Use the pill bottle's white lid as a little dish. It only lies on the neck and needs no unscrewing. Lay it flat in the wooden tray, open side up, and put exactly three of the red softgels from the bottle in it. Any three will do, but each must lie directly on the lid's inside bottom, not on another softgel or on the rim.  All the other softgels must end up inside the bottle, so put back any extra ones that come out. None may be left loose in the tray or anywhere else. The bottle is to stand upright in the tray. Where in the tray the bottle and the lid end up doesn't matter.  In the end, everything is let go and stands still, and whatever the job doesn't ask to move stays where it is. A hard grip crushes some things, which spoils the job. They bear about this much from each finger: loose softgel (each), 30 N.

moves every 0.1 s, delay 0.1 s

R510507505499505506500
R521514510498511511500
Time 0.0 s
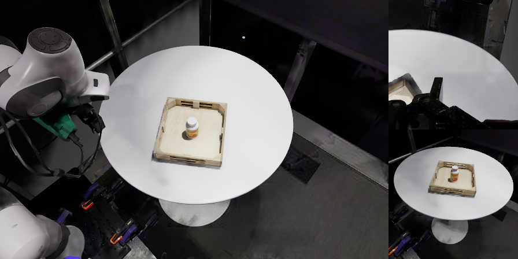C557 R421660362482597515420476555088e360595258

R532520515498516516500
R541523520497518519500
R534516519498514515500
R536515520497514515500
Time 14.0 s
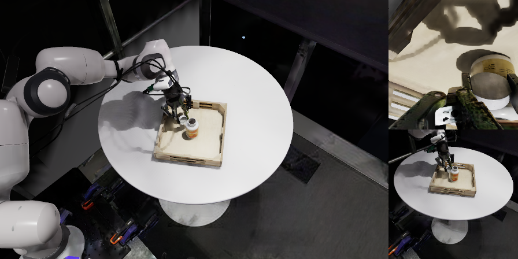C557 R490736416531581450584502554039e397635366

R513510506494497493490
R512506505497498495490
R510504504498498496490
R510503504499498497490
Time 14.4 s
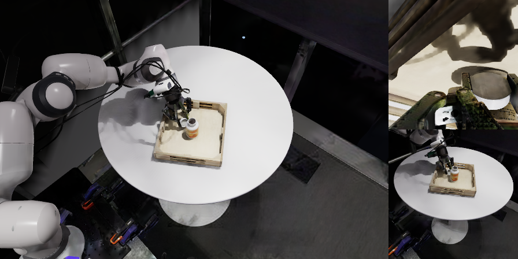C557 R491741417534577446583501555039e397642369

R509502504499498497490
R509504504499498497490
R509506505499498497490
R509507505499498497490
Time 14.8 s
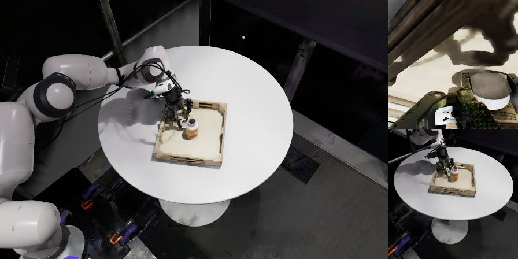C557 R491743417535576445584501555039e397643369

R509505506500498497490
R509503506500498497490
R509501506
R509500507
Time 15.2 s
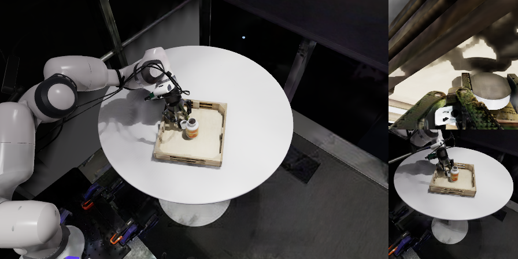C557 R491744416535576445584501555039e397645369

R509500507
R508501506
R506502504
R503502502
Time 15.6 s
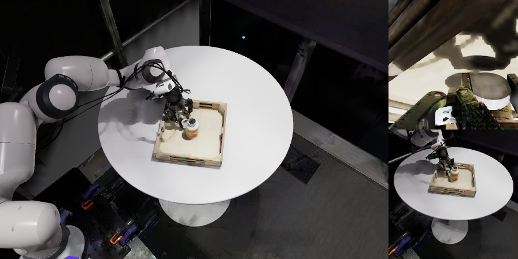C557 R493744418537575446583499556039e398645369

hold
hold
hold
R499499500500500501521
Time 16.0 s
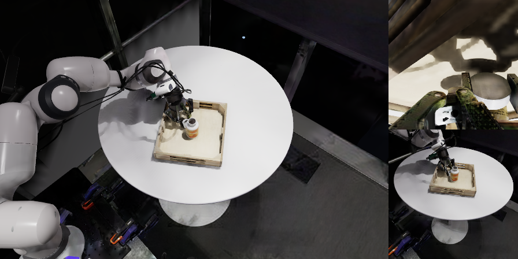C557 R494744418538575446583499556039e398646369

R499499499500500501521
R499499499500500501521
R499499499500500501513
hold
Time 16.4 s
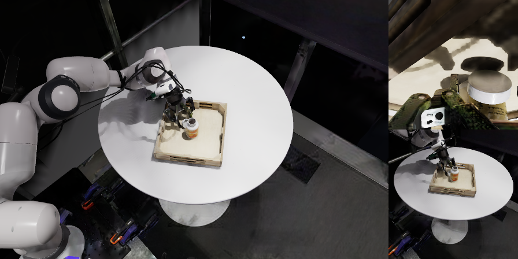C557 R494744418538575446583499556060e398646369

hold
hold
hold
hold
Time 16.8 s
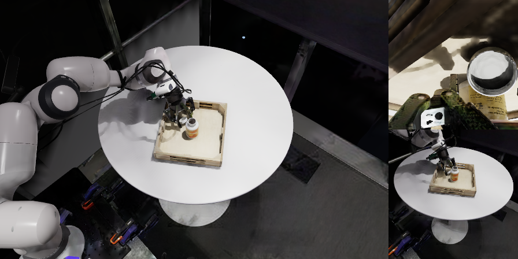C557 R494744418538575446583499556060e398646369

hold
hold
R496489503
R494479506501500501500
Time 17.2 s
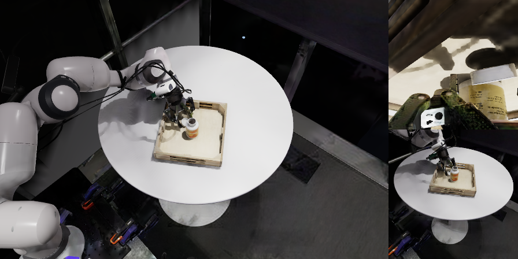C557 R494744418538575446583499556060e398646369

R493475507506500505528
R492475507511500509528
R492477502516500513526
R493482498520500516513
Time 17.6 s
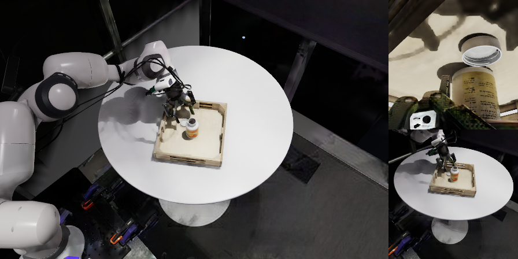C557 R493738422536579450582498557081e399640368

R493484494523500518500
R492485492523500518500
R491485492524500518500
R490485492524500518500
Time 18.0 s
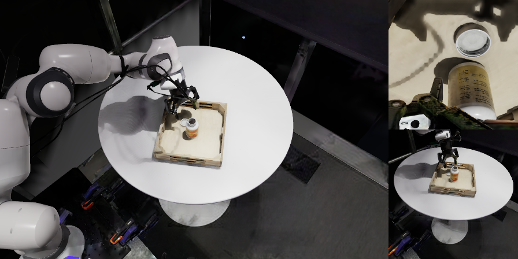C557 R494732422524592468582498557088e402627361

R491487493524500518500
R492487492524500518500
R494489492524500517500
R496489491524500516500
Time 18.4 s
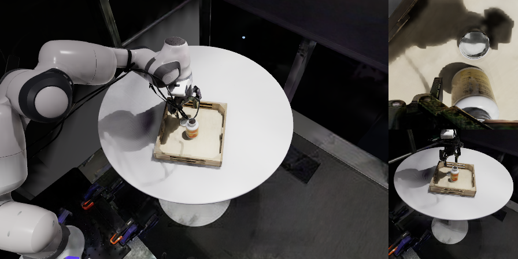C557 R494727421507599491582500557088e407616352

R497491491523500516500
R498491490523500516500
R500493490523501516500
R501494489523501515500
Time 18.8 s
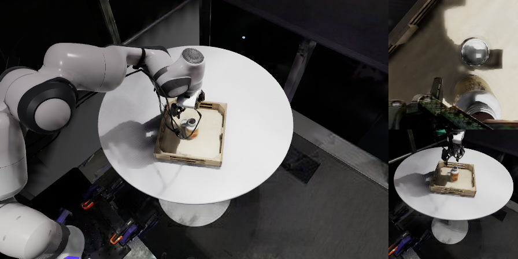C557 R494724419490599514582500557088e414610344

R501495488523501515500
R500495488523501516500
R500494488523500517500
R501494488523500517500
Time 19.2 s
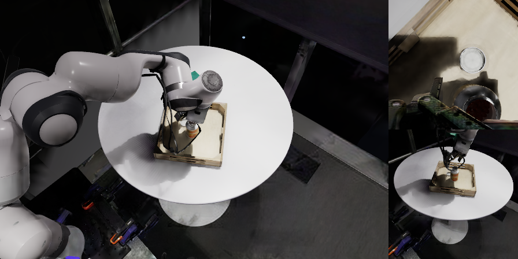C557 R496722417476590535582499557088e421607337

R502494489522501516500
R503496491520501514500
R503499493517501511500
R503505495513501509500
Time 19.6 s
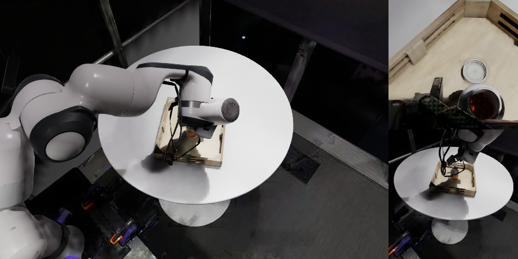C557 R497719413464578551582500557088e428607331

R504509497511501508500
R505511497510501508500
R506511498509501507500
R507510500507502505500
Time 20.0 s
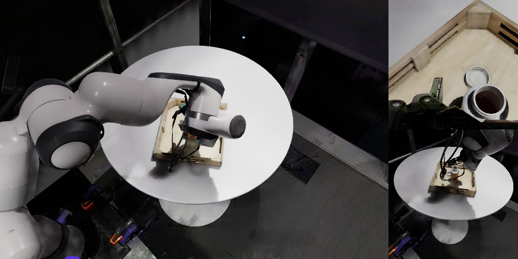C557 R497718410458568560582500558088e432609328

R507509502505502503500
R505508504503502502500
R504507504
R504506504
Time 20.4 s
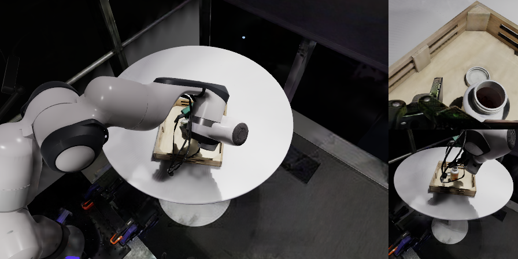C557 R497719409457565563582500557088e434610327

R504507502
R504506501
R503504499
R502501499
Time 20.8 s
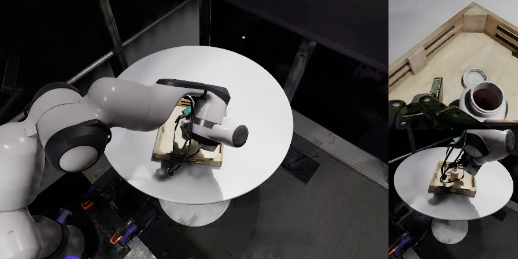C557 R498720411456563564583500556088e435611328

R501499499
R500498499
R500498499
R499498499
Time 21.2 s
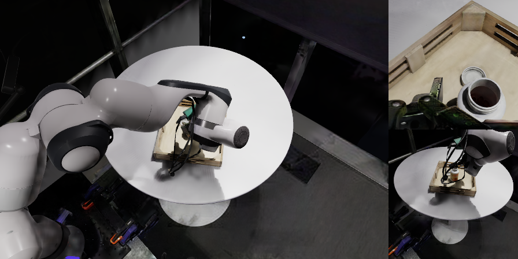C557 R499721411456563564583500556088e436612328

R499499499
R498499499
R498499500
R498499500
R498499500
R497513502
R495527504
R495539504
R497549503
R500546503
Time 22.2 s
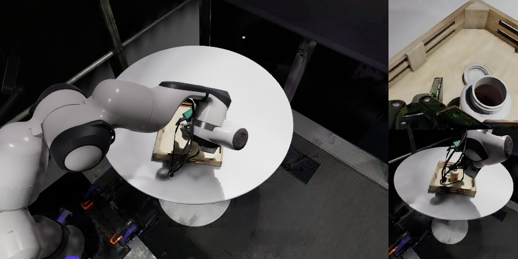C557 R497725411456562564582500557088e437614329

R502538503
R504523504500500499460
R506512505500500499460
R507505506500501498460
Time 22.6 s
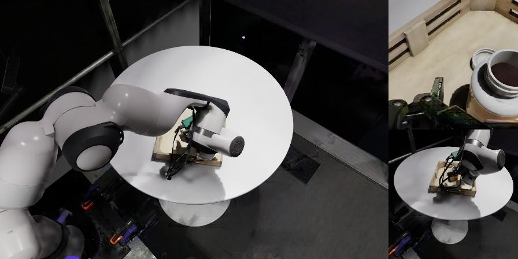C557 R496735410455563564582501557078e439618332

R506504505500501499460
R504505504500501499460
R504505504500501499460
R504505504500501499460
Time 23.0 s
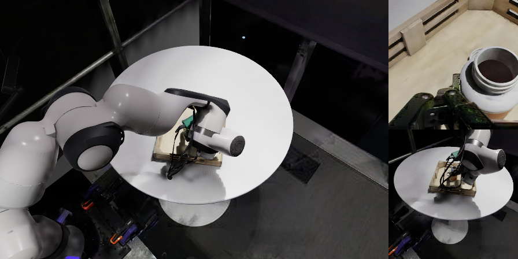C557 R497735411455563564582500557056e439619332

R503504503
R503505501
R502505500
R502505500
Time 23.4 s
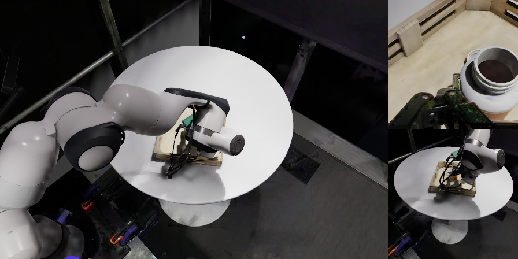C557 R497735412456563564582499557056e439619332

R502496499
R503487498498500499490
R505487495492500495490
R505488492487500492490
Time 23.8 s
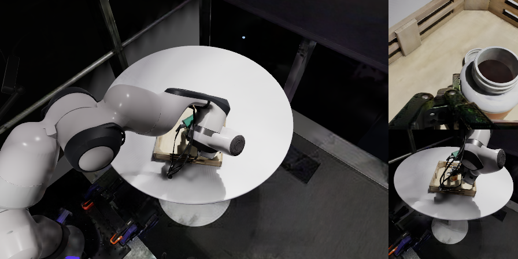C557 R498735412457563564583499556056e439619332

R502487489481500489490
R499487488477500487490
R496487487476500486490
R494487485475500486490
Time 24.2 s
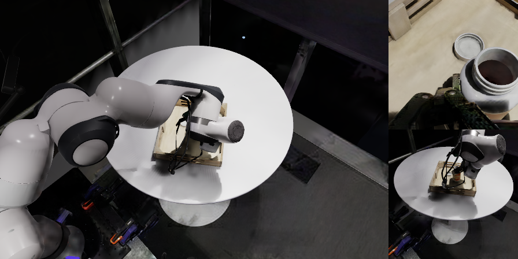C557 R502735411465577554583498556055e435617334

R493487483476500486490
R494487481476501486490
R495487480476501486490
R495487480477502486490
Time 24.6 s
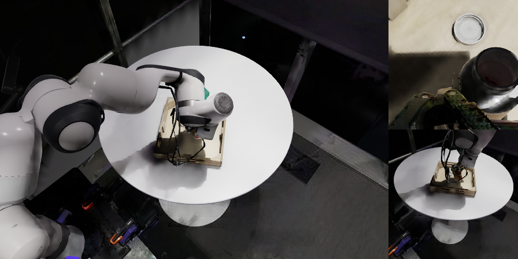C557 R503734410478591534582498557055e427613339

R496488480477502486490
R496488480477502486490
R497489480477502486490
R498490481477502485490
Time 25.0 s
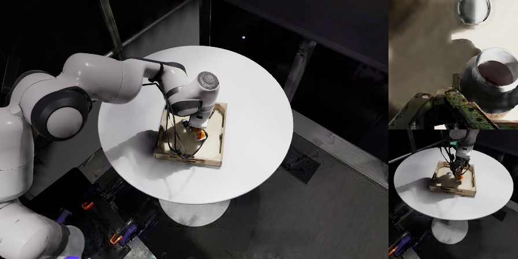C557 R503734408492599513582499557055e419613344

R500492482477502484490
R503495482476502484490
R504497483476502484490
R507497484476502483490
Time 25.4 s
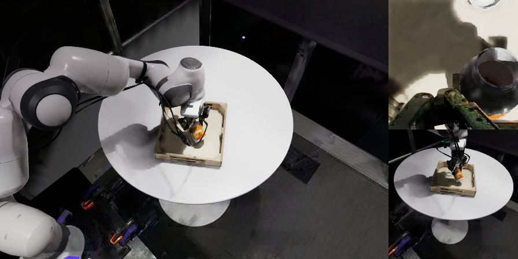C557 R503733405506599492582500558055e412614349

R508495485476502483490
R509493485475502483490
R510491485475503483490
R511490486475503482490
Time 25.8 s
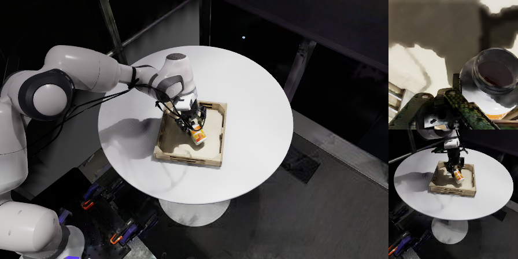C557 R503736403520594472581500558055e405620356

R510491489477503483490
R508491493479502484490
R508495494484502488490
R508496493489502491490
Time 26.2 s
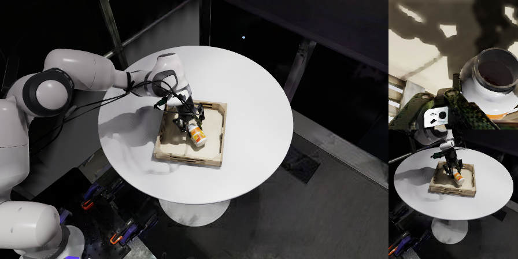C557 R503739403531583455581501558055e401629363

R509494492493503493490
R509490490495503494490
R508489490496503495490
R506491490497503496490
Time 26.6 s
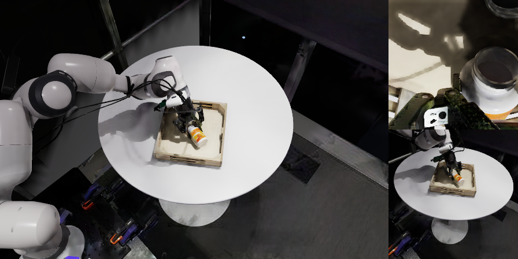C557 R504743403534580451581501559055e400635366

R506492490497503496490
R506495490497503496490
R506498489497503496490
R506498489497503496490
R506498489497503496490
R506498489497503496490
R506498489497503496490
R506498489497503496490
R506498489497503496490
R506498489497503496490
R506498489497503496490
R506498489497503496490
R506498489497503496490
R506498489497503496490
R506498489497503496490
R506498489497503496490
R506498489497503496490
R506498489497503496520
R506498489497503496520
R506498489497503496520
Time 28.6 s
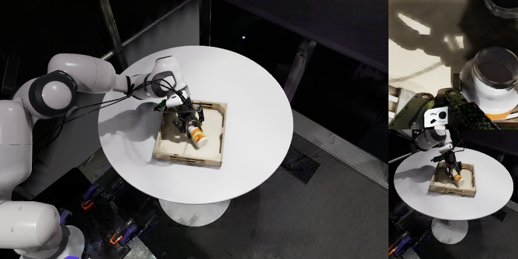C557 R504743403534580451581501559059e400636366

R506497490497503496512
R506493494498502497500
R505488498
R503487500
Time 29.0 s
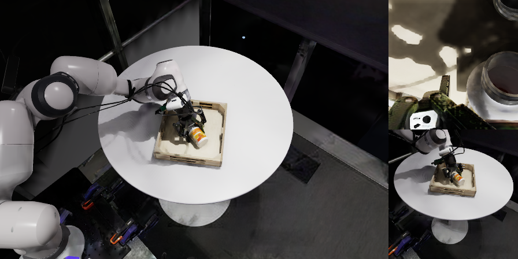C557 R505745401535578448582500557075e400638367

R500489500
R496493499
R495496499
R495498499
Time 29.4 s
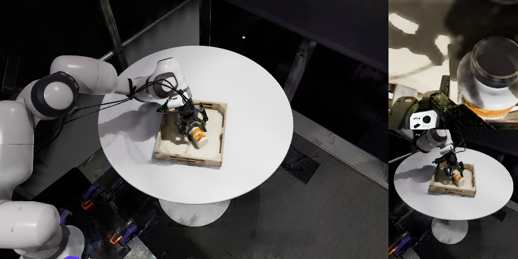C557 R506743401536577448582499557075e400637366

R493501502507500505500
R491505506513500509500
R491505506519500514500
R492505505523499517500
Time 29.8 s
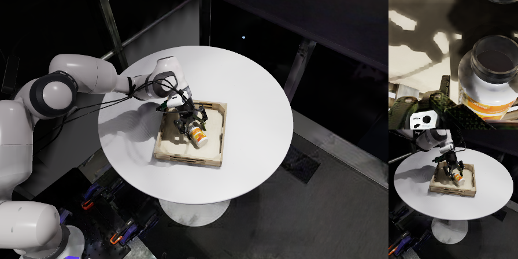C557 R505742402534580451583499556075e401635365

R493502503525499519500
R493500502526499519500
R492500503526498518500
R491500504526498517500
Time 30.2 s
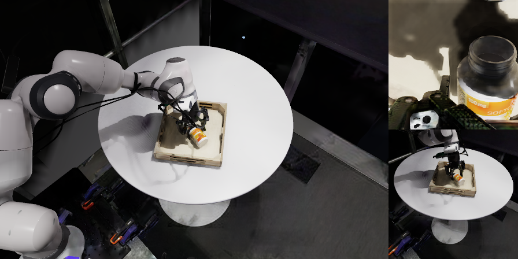C557 R505743403522591466583500555075e406627360

R491501504525498517500
R492501504525498516500
R494502504525499516500
R496502503525499515500
